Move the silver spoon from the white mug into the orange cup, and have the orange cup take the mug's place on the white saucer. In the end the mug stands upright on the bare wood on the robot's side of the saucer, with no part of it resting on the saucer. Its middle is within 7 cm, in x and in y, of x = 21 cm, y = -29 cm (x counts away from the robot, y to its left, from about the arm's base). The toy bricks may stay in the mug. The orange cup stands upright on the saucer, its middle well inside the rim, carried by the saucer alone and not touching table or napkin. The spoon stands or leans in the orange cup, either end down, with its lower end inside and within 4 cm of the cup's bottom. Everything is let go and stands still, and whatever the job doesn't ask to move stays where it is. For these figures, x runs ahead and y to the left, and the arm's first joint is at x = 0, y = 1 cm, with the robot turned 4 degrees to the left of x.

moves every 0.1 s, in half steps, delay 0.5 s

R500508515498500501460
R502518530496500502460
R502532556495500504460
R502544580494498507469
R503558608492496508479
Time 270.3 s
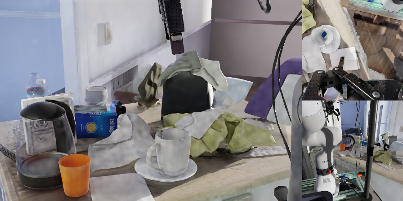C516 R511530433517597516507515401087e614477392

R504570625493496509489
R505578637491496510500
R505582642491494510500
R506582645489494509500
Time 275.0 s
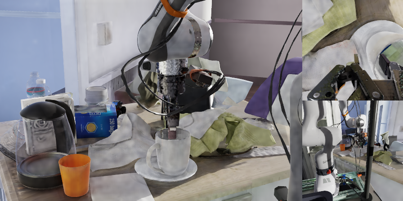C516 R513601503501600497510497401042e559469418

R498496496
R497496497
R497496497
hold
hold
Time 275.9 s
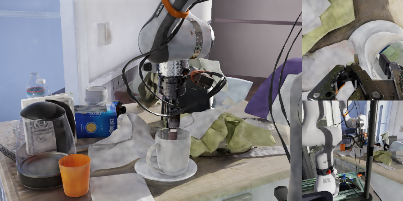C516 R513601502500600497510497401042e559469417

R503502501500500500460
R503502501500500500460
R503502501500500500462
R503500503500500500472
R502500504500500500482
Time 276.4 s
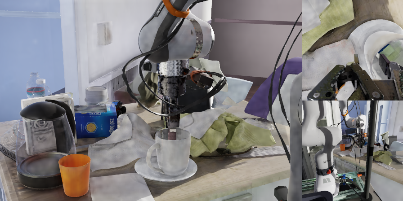C516 R513601501500600497510497401042e560469417

R502500504500500500492
R502500504500500500495
R502500504500500500495
R502500504500500500495
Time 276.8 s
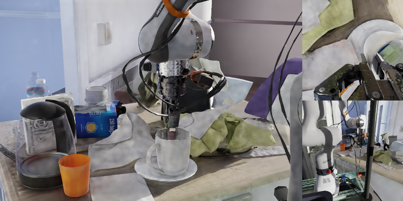C516 R513601501500600497510497401008e560469417

hold
hold
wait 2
R501482502
R501462502
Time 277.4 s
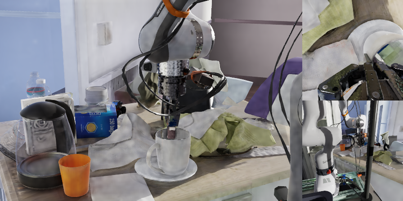C516 R513601501500600496510496401005e560469417

R520438502
R539414499
R583420490
R619434483497506503495
R641458478497506503495
R648478469497506503495
R614508466497504503495
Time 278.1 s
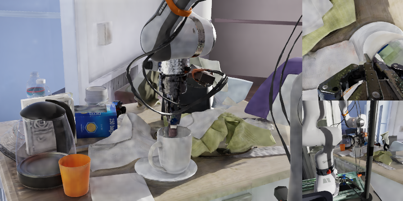C516 R516598503502600498512498401005e565468417

R580532468
R539542474
R513544486
R500530496
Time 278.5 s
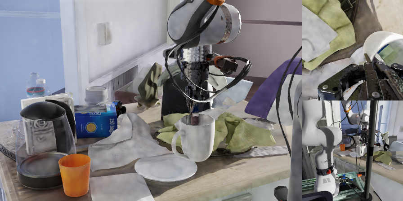C516 R536592504502600498510498401005e580467414

R496516500
R493506503
R493500503
R493498503
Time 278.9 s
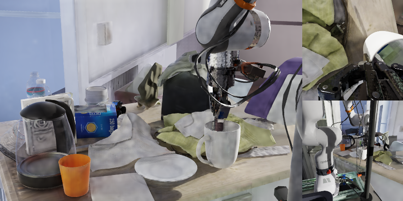C516 R547597500500600496509496400005e588468411

R493498503
R493498503
R497498503
R500496504
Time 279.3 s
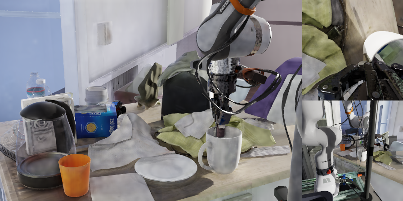C516 R547600500501600497509496400005e587468412

R502496504
R502494504
R501496502
hold
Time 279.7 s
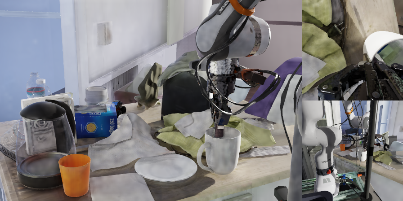C516 R546600500500600497510497401005e587468412

hold
hold
hold
R499504498
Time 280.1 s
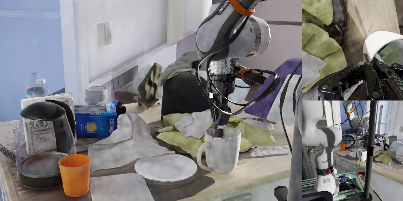C516 R546600500501600497510497401005e587468413

R499510498
R499512498
R499514498
R499518498
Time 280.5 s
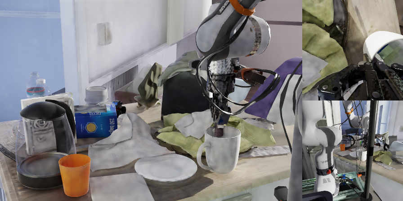C516 R546599500501600497510497401005e587468413

R500520500
R500522500
R500520500
R499520498
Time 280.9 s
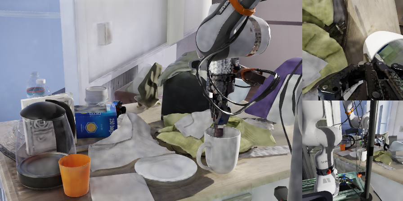C516 R546600500501600497510497401005e587468413

R499518498
R498516496
R498516496
R497514497
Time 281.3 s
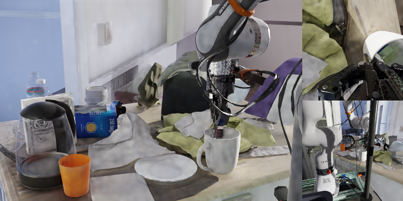C516 R546601500501600497510497401005e587468413

R499512498
R500510500
R502506499
R502504499
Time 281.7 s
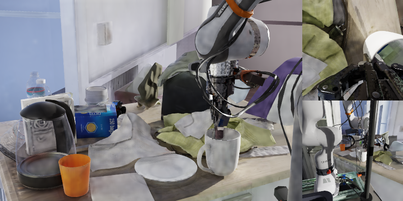C516 R546601500501600497509497400005e586468414

R500500500
hold
hold
hold
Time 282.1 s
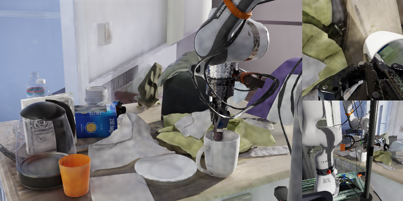C516 R546602500500600497509497400005e585468414

R500500500500500500533
R500498500500500500533
R500496500500500500531
R500494500500500500521
R500478500500500500511
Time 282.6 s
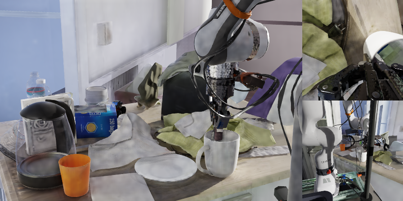C516 R546602500500600497509497400005e584468414

R500462500
R502430499
R506400498
R501366491502502499500
